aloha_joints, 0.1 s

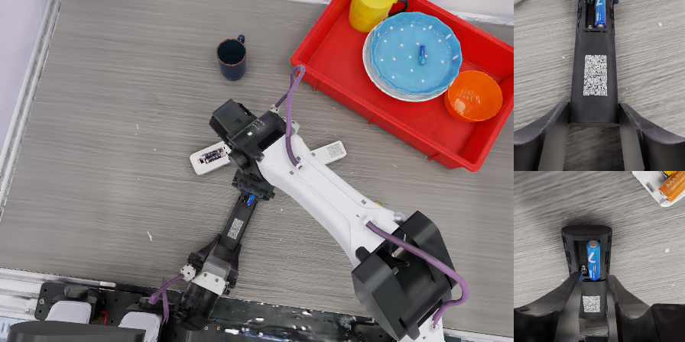R joints 47 128 103 -64 3 65, 263 20 42, 3 -2 -100, -29 -96 1, 20. L joints -90 110 13 62 -70 -34, 151 59 17, 94 -28 -21, -29 -96 0, 40. Camera 145 1 756, 22 2 -98, 13 -99 0
[-1.571, 1.925, 0.227, 1.081, -1.218, -0.588, 0.45, 0.824, 2.237, 1.797, -1.122, 0.044, 1.126, 0.23]

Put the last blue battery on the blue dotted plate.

[-1.571, 1.925, 0.227, 1.081, -1.218, -0.588, 0.29, 0.824, 2.231, 1.785, -1.108, 0.048, 1.129, 0.22]
